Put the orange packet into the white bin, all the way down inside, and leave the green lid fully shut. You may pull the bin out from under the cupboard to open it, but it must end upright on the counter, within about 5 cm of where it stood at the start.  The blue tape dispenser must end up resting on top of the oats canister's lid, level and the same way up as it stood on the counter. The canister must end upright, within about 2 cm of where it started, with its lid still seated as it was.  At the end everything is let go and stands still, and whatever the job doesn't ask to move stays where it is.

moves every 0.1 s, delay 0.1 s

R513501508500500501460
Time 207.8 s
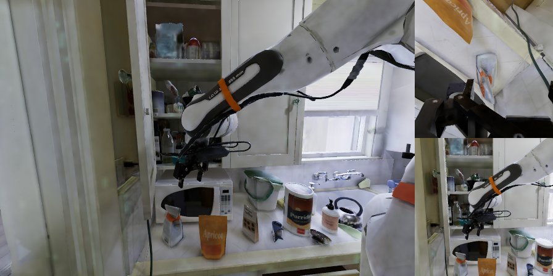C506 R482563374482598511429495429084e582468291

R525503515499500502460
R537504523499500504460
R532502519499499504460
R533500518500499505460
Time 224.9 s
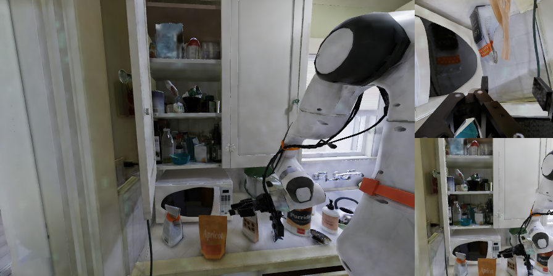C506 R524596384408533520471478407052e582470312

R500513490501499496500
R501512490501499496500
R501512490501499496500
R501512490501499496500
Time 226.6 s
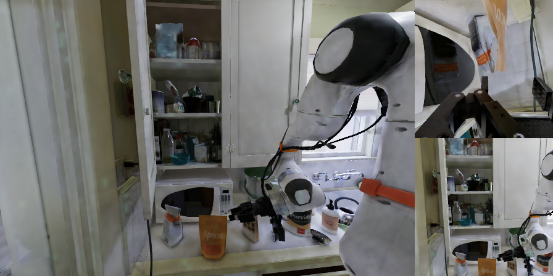C506 R524599382409537520472480406052e582470312

hold
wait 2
R494506501
R489512501
R485516501
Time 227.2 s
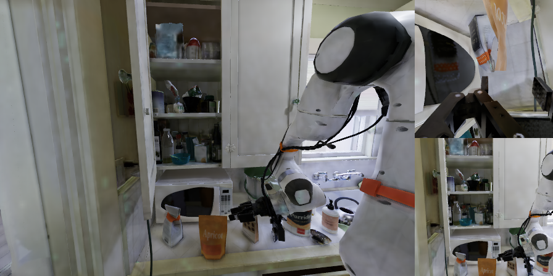C506 R523599382409536521471480406052e581470312

R486518500
R487519501
R489518503
R489516505
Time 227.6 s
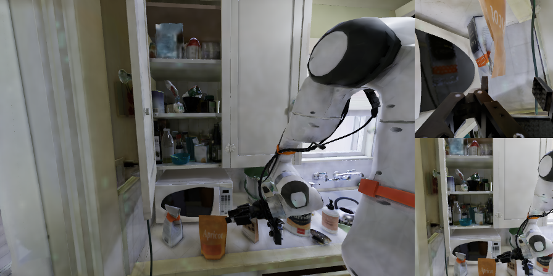C506 R520602381409536521470479407052e580471315

R489515506
R489515506
R489515506
R490513505
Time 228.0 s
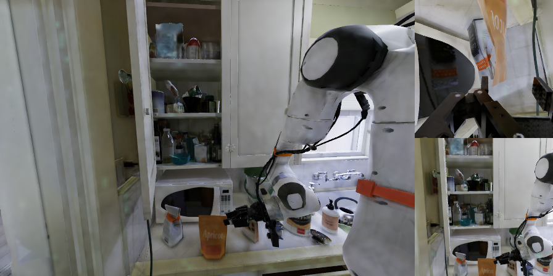C506 R518604381409537521470479407052e578471318

R491511505
R493509504
R494507504
R495506504
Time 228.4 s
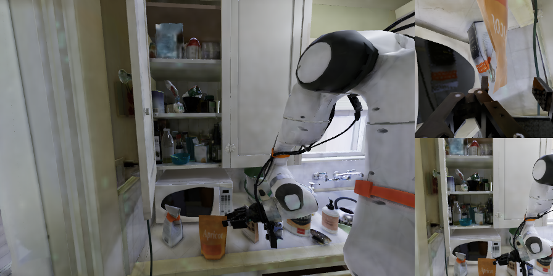C506 R517606381410537521470479407052e576472320

R495506504
R495506504
R496505503
R497504502
R498502502
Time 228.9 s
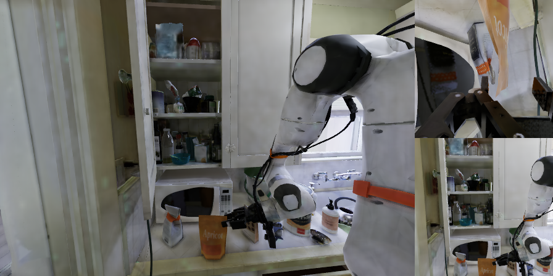C506 R516607382410538520471480406052e576473321

hold
hold
R501497500
R502497500
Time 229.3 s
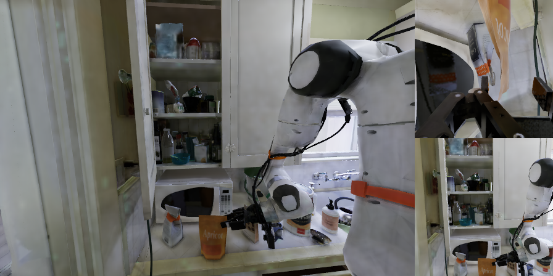C506 R515608383409537519472480406052e575474323

R502497500
R502497499
R502497499
R501497499
R501498499
R500498498
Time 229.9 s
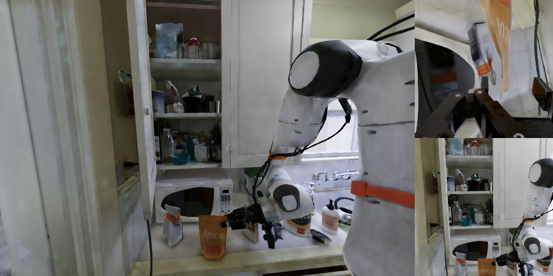C506 R516608383409537520471480406052e575474323

R500498498
R500498498
R500499498
R500499498
R500500498
hold
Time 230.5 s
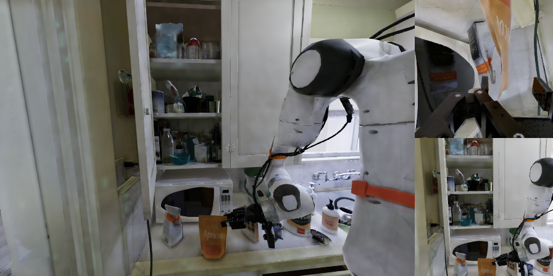C506 R516607383409537520471480406052e575473323

hold
hold
hold
R501501500500499499460
R501501500500499499460
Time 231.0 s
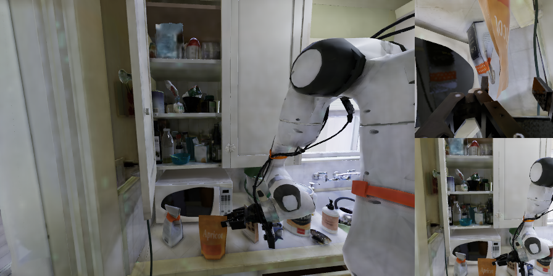C506 R516607382409537520471480406051e575473322

R501501500500499499460
R501501500500499499460
R500501500500499499468
R500501500500499499476
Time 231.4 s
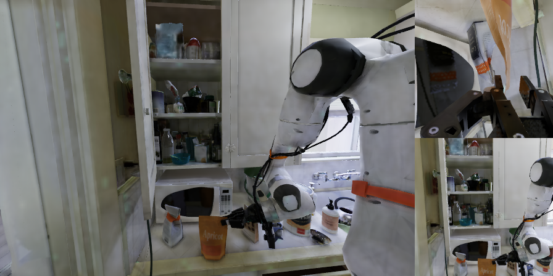C506 R516607382409537520471480406019e575473322

R500501500500499499485
R500501500500499499493
R501501501
R501502502
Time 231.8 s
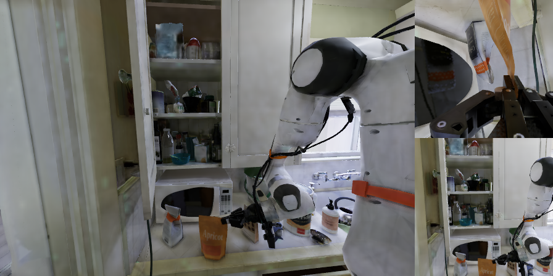C506 R515607382409537519472480406002e575473322

R502502502
R501502502
R501502502
R501502502
R501502502
R501502501
R507486502498503505498
R512471503496506510498
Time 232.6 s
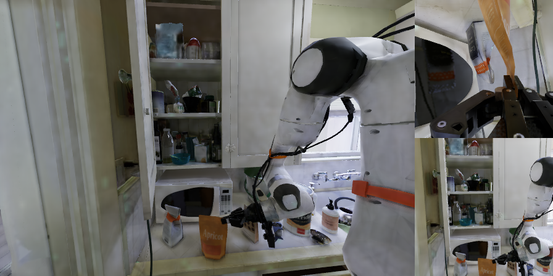C506 R516607382409537519472480406002e576473322

R528454506495510516498
R540439506494512522500
R551433505494513525500
R556432505494513525500
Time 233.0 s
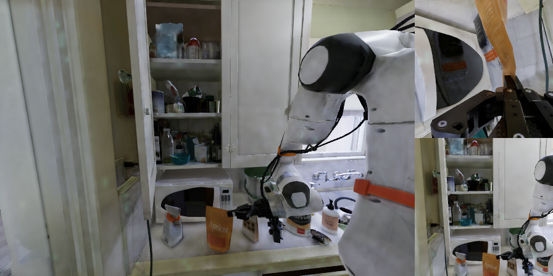C506 R525599387408530525466472410000e580472318

R557435504494513523499
R556438504494512522499
R555439503494511520499
R555440503493511518499
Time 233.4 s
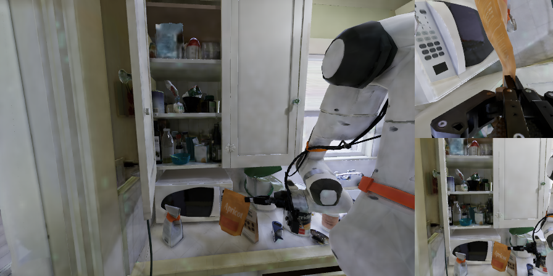C506 R545585391409517537459460418000e588470310

R555440503493511516499
R556439504494511515499
R549443503495509513499
R542448502496508511500
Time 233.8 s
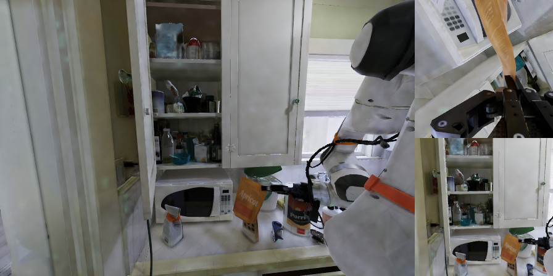C506 R565573394413512548453449428000e592469298

R536454500496507510499
R522465499497504508499
R523469499497504506499
R526471501496505505500
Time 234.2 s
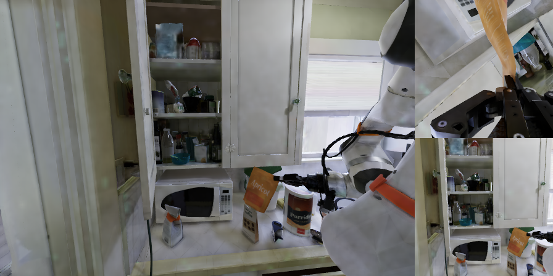C506 R579563396418511556449443435000e593469288

R532470502495506504499
R525473501497505505499
R526472501497506504499
R528473501496506504499
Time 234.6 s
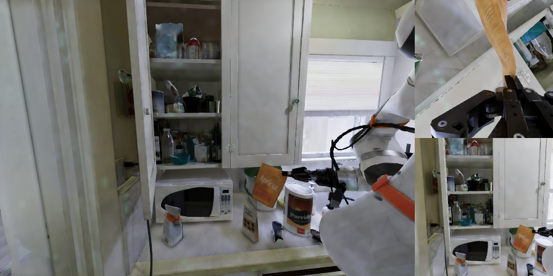C506 R589558398422514561444440442000e592470282

R532472502495507503499
R524475501497505503499
R525474501497505503499
R527475502496506503499
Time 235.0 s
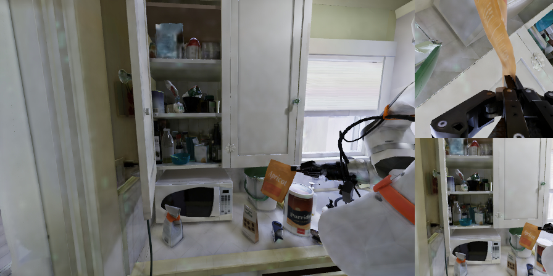C506 R600553399428518567438439451000e591470278

R532475503495507503499
R524478502496505503499
R524478502496505502499
R526479503495505502499
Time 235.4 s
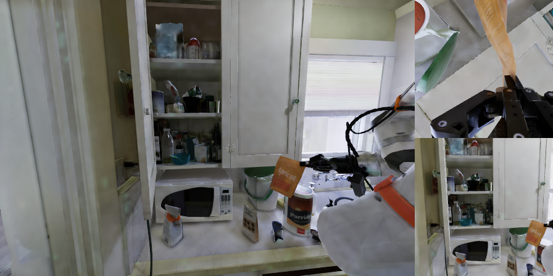C506 R612549401435523573433437460000e589471275

R531478504495507502500
R522480503496505502499
R523481504496505502499
R525483506495505502499
